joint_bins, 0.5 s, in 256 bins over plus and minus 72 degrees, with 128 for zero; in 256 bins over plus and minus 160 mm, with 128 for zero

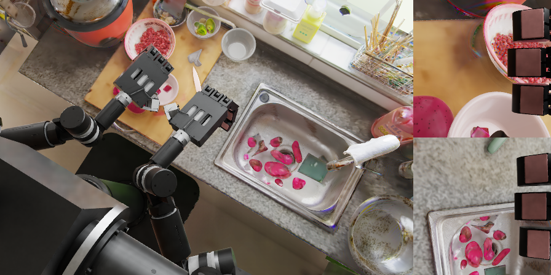R joints 107 -98 -134 -93 -58 64 45, 464 -158 341, 53 55 -64, 52 -81 -27, 41, tips -25 92 160, -32 132 160, -37 155 138, -34 173 111. L joints 69 106 137 68 70 -43 132, 495 58 292, 35 -56 -75, -81 -58 6, 35, tips -21 -99 156, -31 -134 151, -39 -152 126, -37 -172 100. Torso joints 21. Base. Camera 239 -304 1538, 14 8 -99, 51 -86 0

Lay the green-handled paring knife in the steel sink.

128 128 128 128 128 128 128 87 128 128 128 128 128 128 128 128 128 128 128 128 143 112 124 168 108 126 155 72 128 128 128 128 128 128 128 128 128 128 128 128 128 128 128 128
